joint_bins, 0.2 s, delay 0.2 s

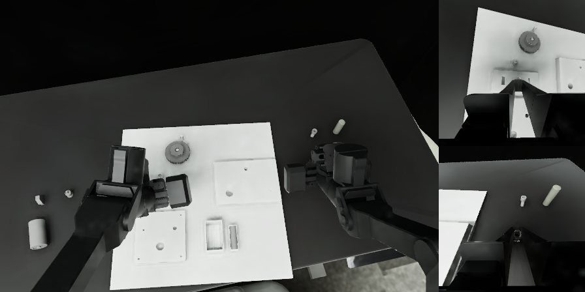R joints -5 103 41 21 0 0, 424 -289 28, 74 -7 -66, -10 -100 0, 11. L joints -19 108 71 -24 3 -16, 419 93 60, 43 -21 -88, -10 -98 19, 9. Camera 154 7 758, 44 -10 -89, -21 -98 0

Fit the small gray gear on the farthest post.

128 128 128 129 127 128 13 128 128 129 128 128 128 0
